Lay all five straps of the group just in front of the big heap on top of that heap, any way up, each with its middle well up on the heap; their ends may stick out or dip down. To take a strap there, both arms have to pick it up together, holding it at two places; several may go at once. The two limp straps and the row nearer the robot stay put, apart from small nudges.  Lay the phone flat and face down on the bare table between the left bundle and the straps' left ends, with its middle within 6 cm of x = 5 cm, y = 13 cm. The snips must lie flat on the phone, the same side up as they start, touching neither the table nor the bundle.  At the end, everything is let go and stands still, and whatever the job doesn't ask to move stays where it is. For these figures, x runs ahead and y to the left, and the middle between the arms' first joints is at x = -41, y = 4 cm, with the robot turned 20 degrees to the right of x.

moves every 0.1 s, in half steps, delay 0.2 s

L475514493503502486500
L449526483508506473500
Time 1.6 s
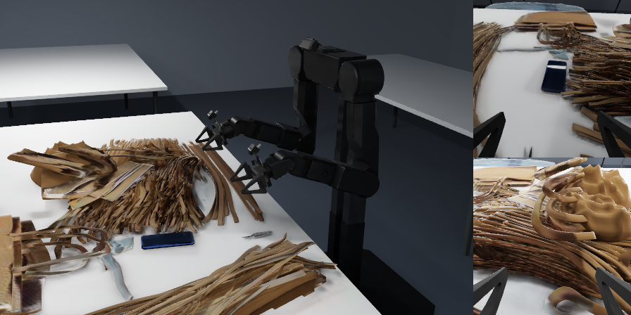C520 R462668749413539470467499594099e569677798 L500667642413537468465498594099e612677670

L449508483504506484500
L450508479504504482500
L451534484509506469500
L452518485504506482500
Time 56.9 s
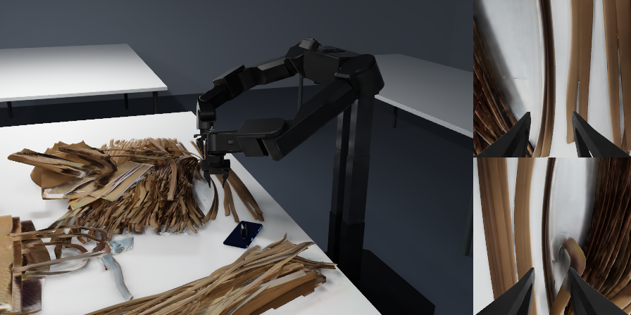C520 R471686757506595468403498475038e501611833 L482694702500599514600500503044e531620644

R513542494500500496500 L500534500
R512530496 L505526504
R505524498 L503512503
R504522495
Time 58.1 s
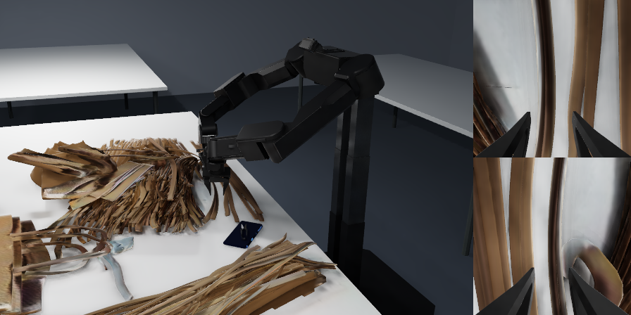C520 R474701757508595469403500475038e501619830 L482701702500599514600500503044e531623647

R499500491
R501500492
R501498492
R500498494
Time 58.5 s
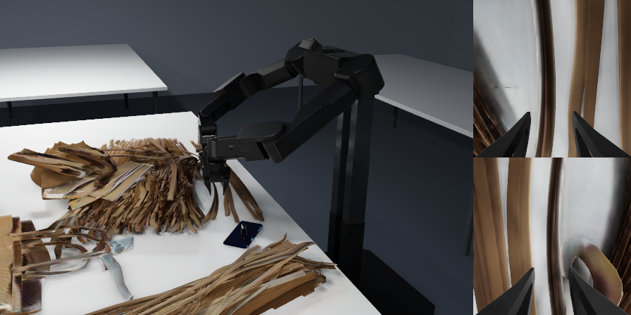C520 R473701757508595469403500475038e501619830 L482701702500599514600500503044e531623647

hold
hold
hold
hold
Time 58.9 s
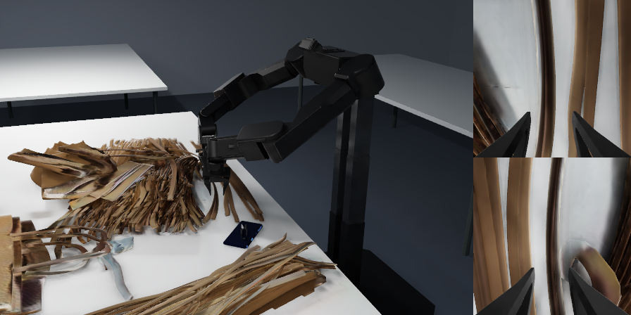C520 R473701756508594468403500475038e501619829 L482701702500599514600500503044e531623648

hold
R497506501498498499500 L494506500
R496512500498496499500 L489512500
R492520504 L493518502
R497522503 L498520499
R500522504 L503522497
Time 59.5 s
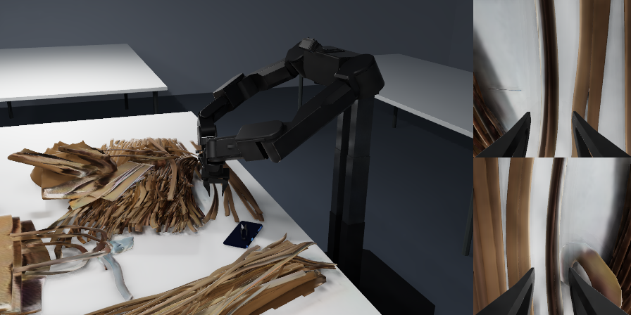C520 R473702756509594467404500473038e501620829 L480703702499599514600500503044e530623649

R500516504 L505518498
R499516504 L504514500
R499516504 L502514501
R502518505 L504514501
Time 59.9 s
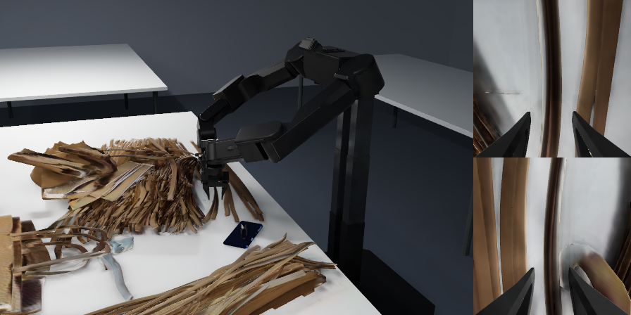C520 R473705756509594467404500473038e501621827 L480706702499599513600500503044e530624651

R502516505 L504516501
R500514504 L504514501
R499510504 L504508501
R501506503 L504504501
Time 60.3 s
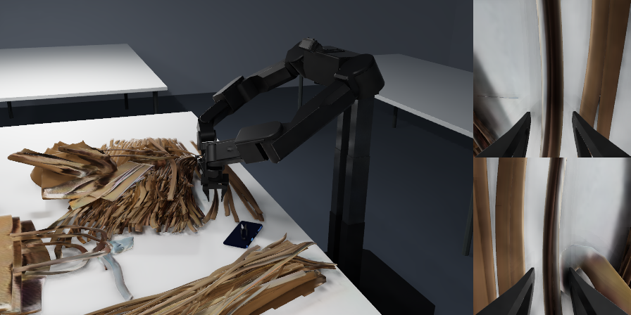C520 R473707756509594467404500473038e501622827 L480708702499599513600500503044e530625652

R500504504 L502504501
R500504504
R500504504
R500504504
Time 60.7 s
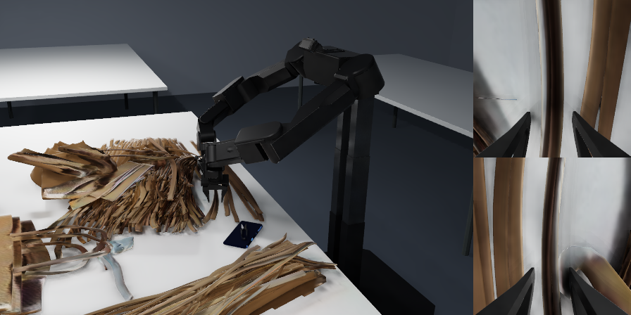C520 R472708756509594467404500473038e500623826 L480709702499599513600500503044e529625652

R500504504
R500502504
R501502503
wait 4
R509500503500502500494 L508500503500502500488
R521498506500506500494 L513498505500506500488
R530498505499504497489 L517500506500506500486
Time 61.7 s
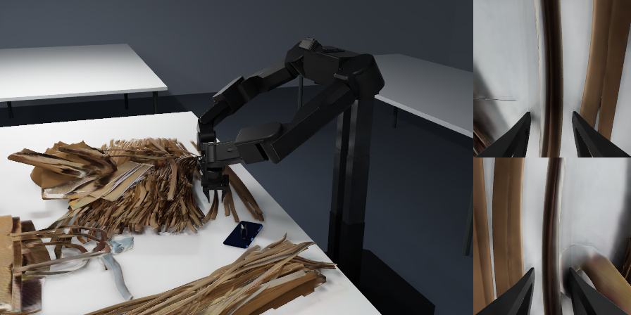C520 R472708756508594467403500474037e501623827 L480709702500599513600500504041e530625652

R526494510500502500493 L514498503500506500493
R516494508500502500494 L510498497500504500494
R516494508 L505500491
R509496505498500499476 L503500491499500502477
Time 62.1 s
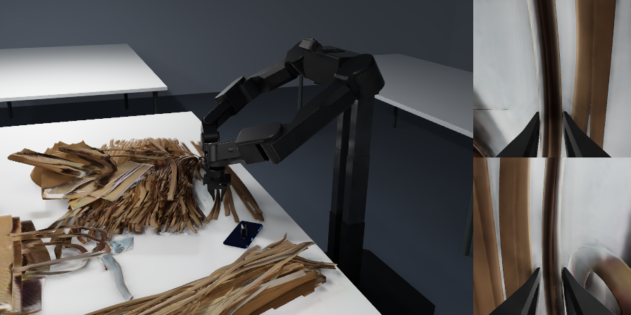C520 R476709756507594468403500477025e502623828 L483709705501599514600499500024e530626652

R507496505498502499478 L503500491499500502478
R502498505500502500484 L503500491500500500486
R502498505500502500485 L503502491500500500487
R502498505500502500485 L502502490500498500487
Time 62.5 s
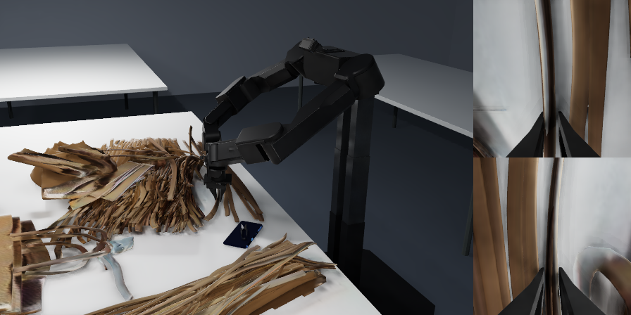C520 R477708756508594467403500477016e503623829 L483709705500599514600500498014e530626652

R502498505 L502502490
R508492507 L505494491
R512484509 L508484496498502499490
R515468512 L511468498
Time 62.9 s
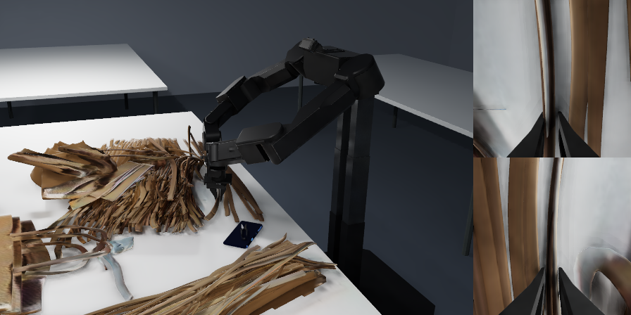C520 R478708756508594467403500477015e503623830 L483708704500599514600500498013e530626651

R512452515 L510452502
R502462511 L501462496
R491478507 L493480495
R486488503 L488486493
